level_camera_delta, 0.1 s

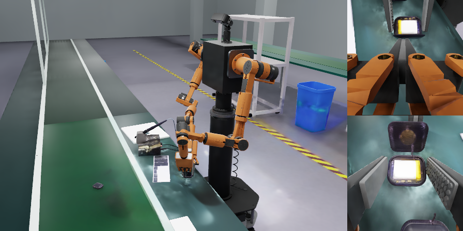R 78 896 1520, -10 70 -71, -99 -1 13, 49. L 64 865 1469, 7 84 54, 99 0 -14, 0. Camera 912, 0 34 94, 100 0 0

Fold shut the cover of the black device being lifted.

R500500500500500500492 L503501519500500499500
